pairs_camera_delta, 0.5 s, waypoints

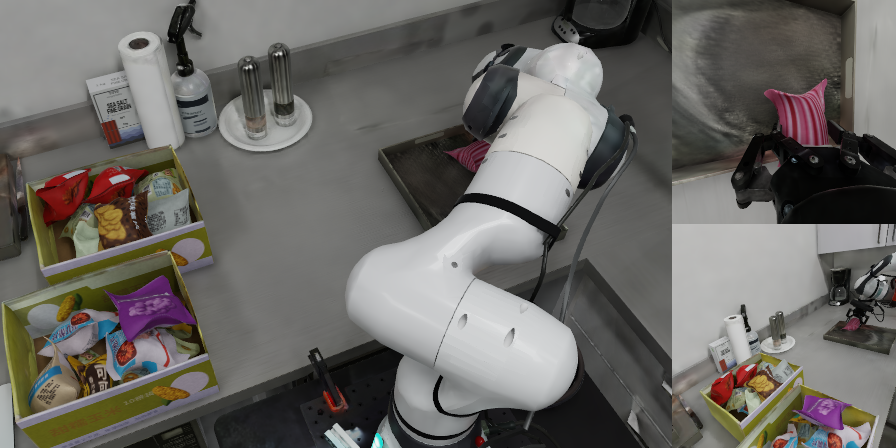R 337 -159 1531, -33 44 83, -31 -88 35, 76. Camera 1103, -1 -65 -76

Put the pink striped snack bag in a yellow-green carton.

position x=-1 y=-37 z=-44 rotation rx=+0.4 ry=+0.2 rz=+0.2 grip=-1
